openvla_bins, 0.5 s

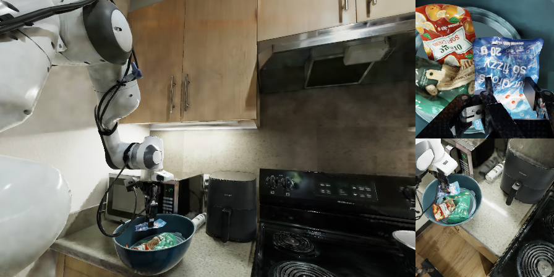R -237 341 679, -2 100 -8, -50 6 86, 42. Camera 428, 3 -100 7

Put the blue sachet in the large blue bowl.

128 142 127 128 128 128 4
